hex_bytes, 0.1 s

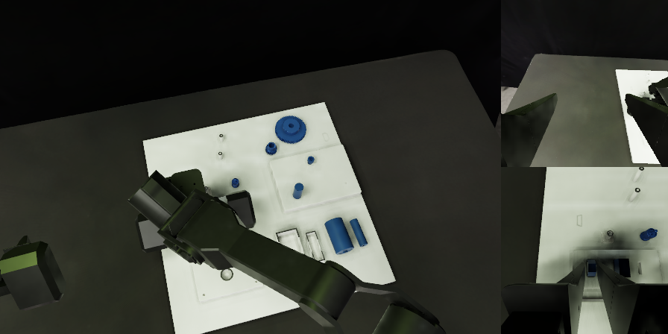R -91 729 266, -12 86 49, 97 0 24, 14. L -294 478 124, -20 64 74, 96 -1 27, 85. Camera 760, 1 90 44, 100 -1 0

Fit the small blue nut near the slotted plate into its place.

8008008008057FE7E9CF8800800800800800800027
